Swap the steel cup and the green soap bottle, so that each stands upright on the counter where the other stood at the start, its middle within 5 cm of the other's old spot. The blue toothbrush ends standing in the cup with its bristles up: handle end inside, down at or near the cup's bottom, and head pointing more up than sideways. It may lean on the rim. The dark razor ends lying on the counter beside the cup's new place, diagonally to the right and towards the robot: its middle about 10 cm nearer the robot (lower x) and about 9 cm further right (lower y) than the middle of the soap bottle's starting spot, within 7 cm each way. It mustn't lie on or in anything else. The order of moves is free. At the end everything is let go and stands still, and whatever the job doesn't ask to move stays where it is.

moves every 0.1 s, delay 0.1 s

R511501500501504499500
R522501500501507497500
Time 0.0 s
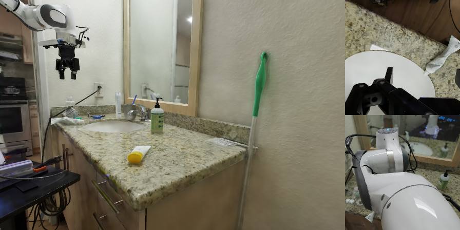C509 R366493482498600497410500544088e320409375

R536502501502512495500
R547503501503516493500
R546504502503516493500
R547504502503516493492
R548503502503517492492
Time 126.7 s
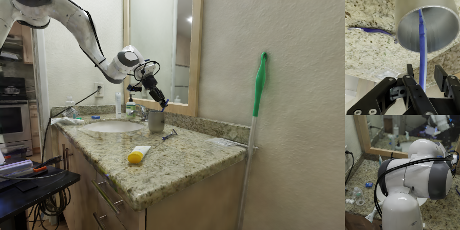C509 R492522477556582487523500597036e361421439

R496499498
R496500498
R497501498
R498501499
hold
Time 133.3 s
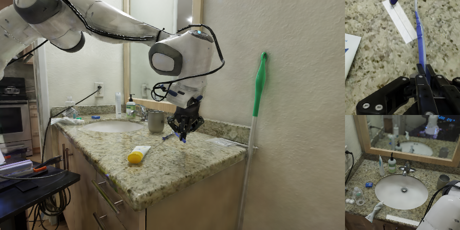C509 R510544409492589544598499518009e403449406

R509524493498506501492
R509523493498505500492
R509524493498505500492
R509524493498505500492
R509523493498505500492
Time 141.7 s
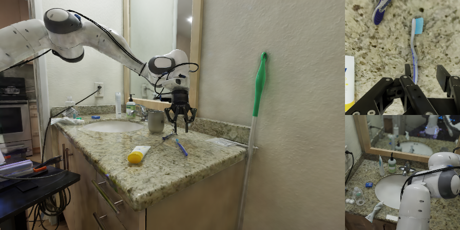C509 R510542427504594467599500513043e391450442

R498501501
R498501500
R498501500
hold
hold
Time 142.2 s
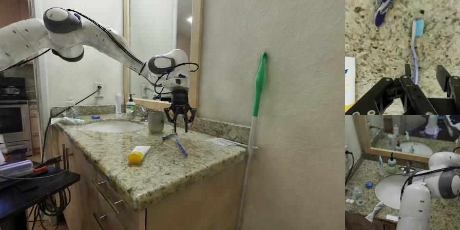C509 R509542427504595468599500513043e391449441

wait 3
R500502498
R500505496
R500506495500498500500
R501508494
R502508494
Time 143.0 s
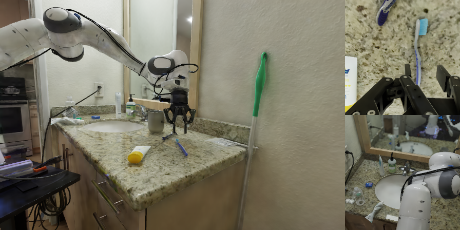C509 R508544426503595467599501513043e391449441

R502508495
R503509495500498499500
R503509496
R504509496
R504510496500498498500
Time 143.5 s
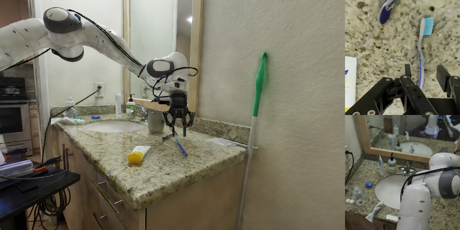C509 R507547424503595467599502514043e391449441

R505510496
R505511496
R505511497
R505511498
R506511498
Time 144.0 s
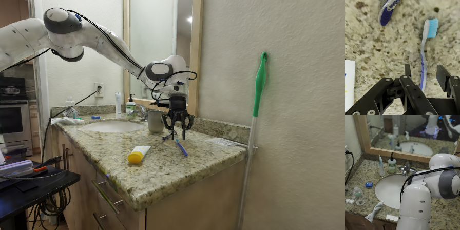C509 R507550424504595468599502515043e391449441

R507512497
R508513497
R508514496
R509514496
R509513496
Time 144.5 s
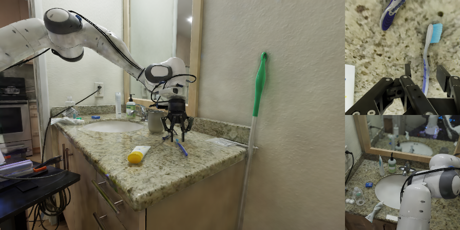C509 R506552424503595468599502516043e391450441

R510513496
R510512497
R510512497
R510513497
R510513497
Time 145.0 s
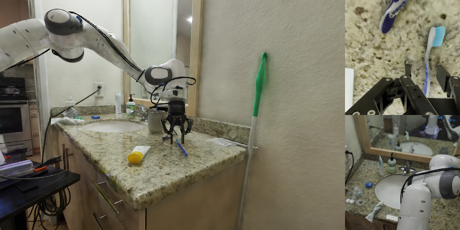C509 R506554424503595468599502516043e391450442

R510513496
R510513496
R510513496
R500500500500500500500
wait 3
R500499500
R500497500
R500497500500500500460
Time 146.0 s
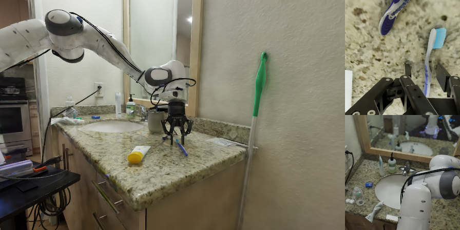C509 R506555424503595468599502516043e391451442

R500497500500500500460
R500497500500500500460
R499498500500500500473
R499499499500501500488
R499499499500501500493
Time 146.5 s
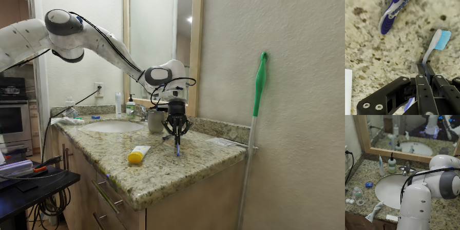C509 R506554424504595468599502517008e391450442

R499499500500501500493
R500500501500501500493
hold
hold
hold
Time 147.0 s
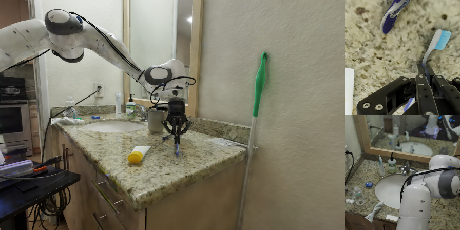C509 R506554424503595468599502516008e391450442

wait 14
R502499500
hold
hold
hold
hold
hold
R500500500500500500529
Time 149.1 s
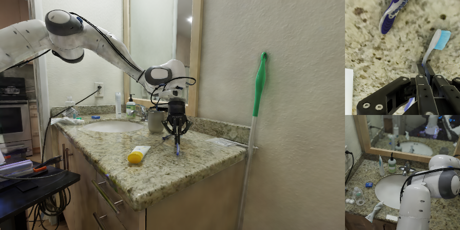C509 R506554424503595468599502516008e391451442

R500500500500500500529
R500500500500500500529
R500500500500500500518
R500500500500500500506
hold
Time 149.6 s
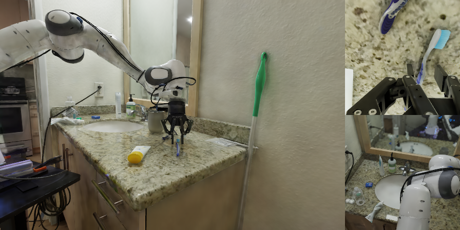C509 R506554424503595468599502516036e391451442

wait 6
R500497496501503500500
R501495491502507499500
R502496489503509499500
R503497489503510499500
R503500490503509500500
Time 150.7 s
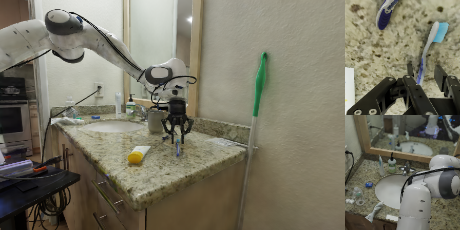C509 R507553422502595469600500508036e391451441

R503501492502508500500
R502501496502505500500
R502502499
hold
hold
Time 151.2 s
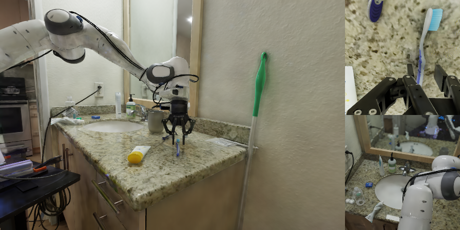C509 R507553419501595470600500502036e393451440

hold
hold
hold
hold
hold
hold
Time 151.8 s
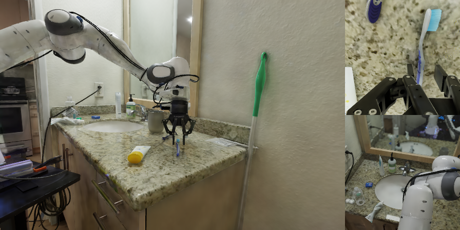C509 R507553419500596471600500501036e393452440

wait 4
R499501500
R499502501
R500504502
R500505503
R500506502
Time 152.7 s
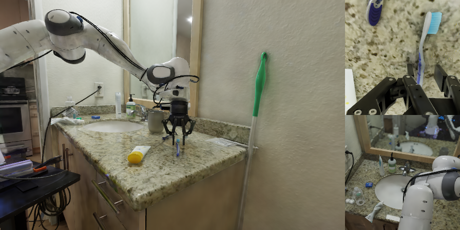C509 R507554420500596471600500502036e393452439

R501506501
R501506500
R502506499
R502507499
R502509499
R502510499
R502512499
R500500500
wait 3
R500499500
R500498500
R500498500500500500464
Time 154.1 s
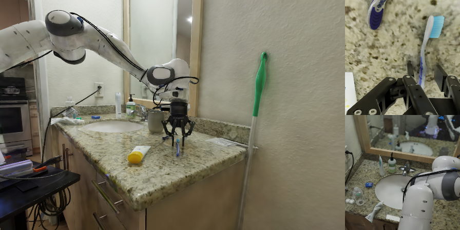C509 R507555421500596471600501501036e393452440

R500498500500500500464
R500498500500500500464
R499499499500500500479
R499499499500500500493
R499499499500500500493
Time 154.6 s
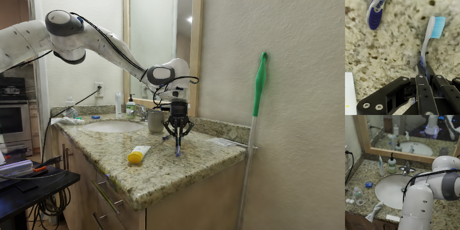C509 R507554420500596471600500501008e393452439

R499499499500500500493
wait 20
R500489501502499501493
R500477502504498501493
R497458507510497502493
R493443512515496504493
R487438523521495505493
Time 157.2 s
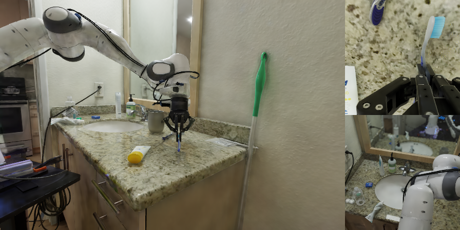C509 R507546422500597476600500503008e391447437

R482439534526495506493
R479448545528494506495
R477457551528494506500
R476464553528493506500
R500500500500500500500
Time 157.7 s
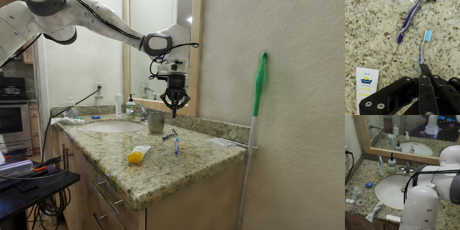C509 R500525438495600508599504510001e387435430

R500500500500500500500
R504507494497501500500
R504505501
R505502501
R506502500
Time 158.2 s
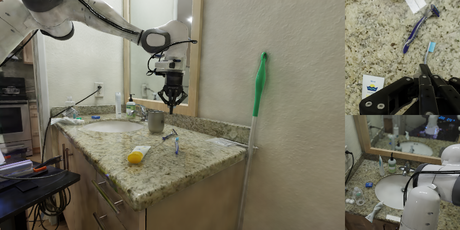C509 R499525438494599509599505510001e385432428

R506502499
R506502499
R509509494497502498514
R511516489494503498507
R515528480491505497522
R517536474488506497511
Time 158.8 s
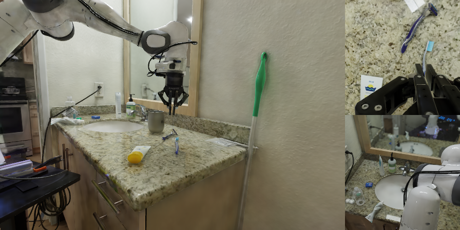C509 R501527437496600507600503508009e386434429

R516534474488506497514
R513532476490505497512
R511527480491504497509
R509522482493503498509
R507518484494503498500
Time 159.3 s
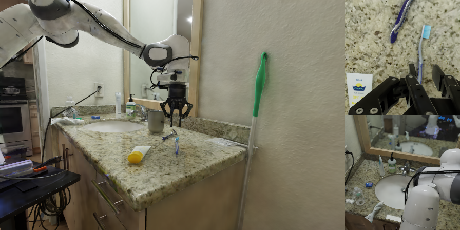C509 R504539430499600497600501502032e389439431

R506515486494502499500
R505510488495502499500
R504509490496501499500
R504508491496501499500
R504509491497500499500
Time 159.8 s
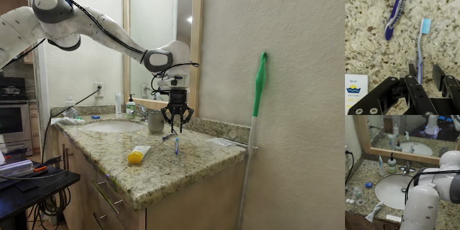C509 R505543428500600495600500500032e391441432

R503511490497500499500
R503512490497500499500
R503510491
R502507492
R502505493
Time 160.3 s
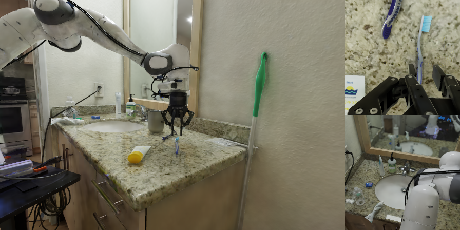C509 R506545427500600494600500500032e391442433

R502503494
R502502494
R502502494
R502502494
R501502495
R501502497
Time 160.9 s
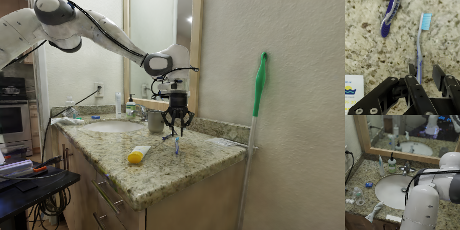C509 R506546426500600493600500499032e391443433

hold
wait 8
R501504501
R501509502500501500500
R501511501
R501513502
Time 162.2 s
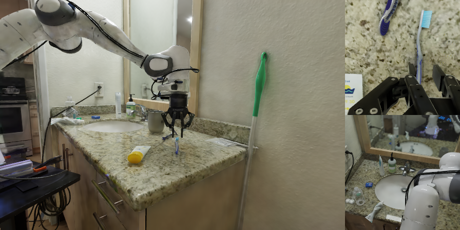C509 R506547425500600492600500500032e392444433

R502514502
R502513503
R501513504
R501513505
R501512505
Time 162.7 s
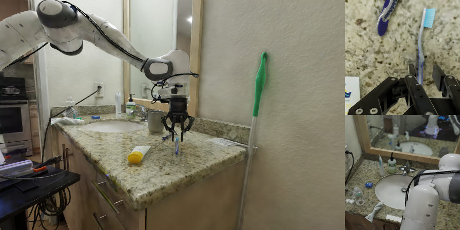C509 R506551425500600490600500500032e393445434

R501510505
R501507504502502500500
R501505504503502500500
R501504504503502500500
R501503505503502500500
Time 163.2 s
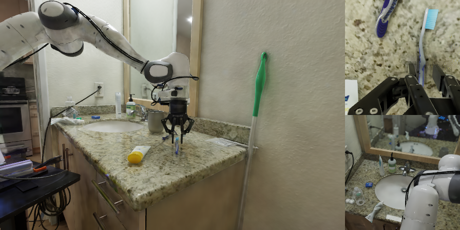C509 R506553425500599490600500500032e393446434

R501503505503502500500
R501503504503502500500
R501503503502502500500
R502502501
R502501501
hold
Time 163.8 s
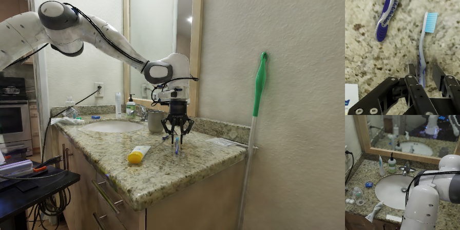C509 R506554426500600492600500499032e393446434

hold
hold
hold
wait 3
R499501499500500500492
R499503499500500500492
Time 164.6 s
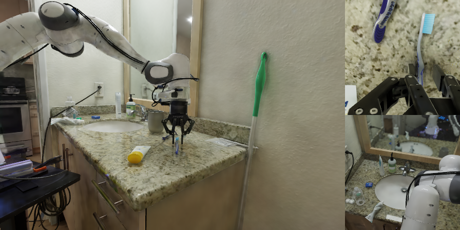C509 R507554426500600492600500499032e394447434

R499504499500500500492
R499505498
R500506499
R500506499
R500500500
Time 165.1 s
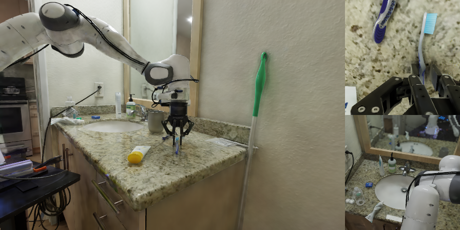C509 R506555426500600492600500498024e394447434

hold
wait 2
R500500500500500500477
R500500500500500500477
R500500500500500500477
R499500500500500500491
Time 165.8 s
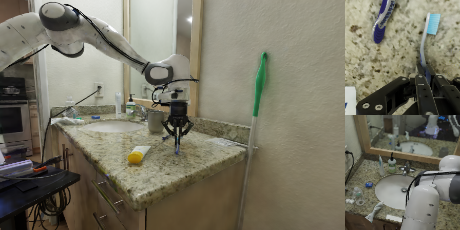C509 R506555426500600492600500498008e394447434

R499500500500500500493
R499500500500500500493
R499500500500500500493
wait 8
R499496499
R499492499
R499488499
R499484500
R499485499
R499486499
R498489498
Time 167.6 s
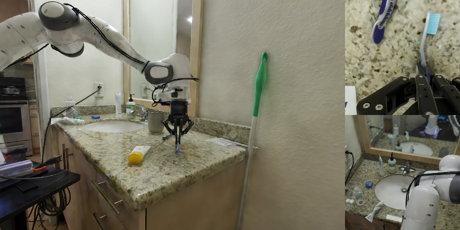C509 R507553426501600492600499498008e394447434

R497490498
R497491498
R497491498
R497492498
R496494498
R496496499
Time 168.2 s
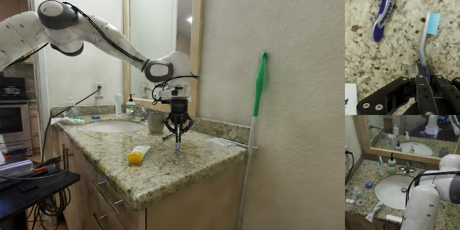C509 R507551426501600493600499498008e393446433

R497498499
hold
hold
hold
hold
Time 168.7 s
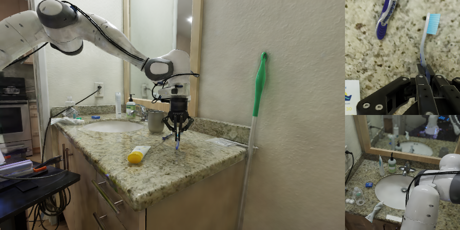C509 R506550426500600492600500499008e393445433

hold
hold
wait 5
R501490501503500500493
R501480501506499500493
R499469505510499501493
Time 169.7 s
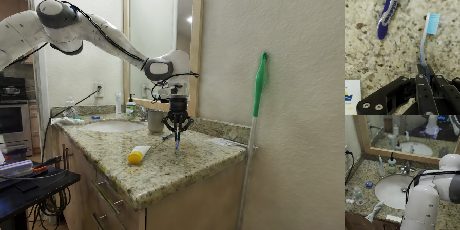C509 R506550426500600492600500498008e392444433

R497462509514498501493
R494457517519497502493
R491456524522497502493
R486455535527496502493
R483454544530495501493
